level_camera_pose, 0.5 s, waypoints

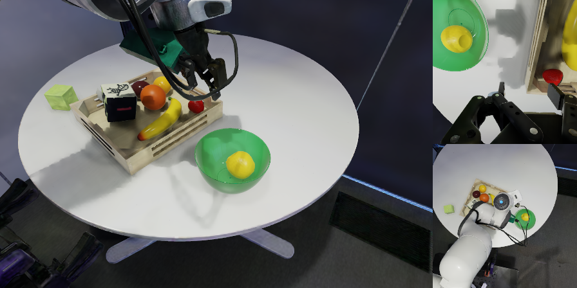R -24 307 482, 20 97 16, -75 4 66, 69. Camera 444, 1 70 71, 100 -1 0
R494577370520597516425504566069

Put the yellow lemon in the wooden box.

R513579340530592526430502572069
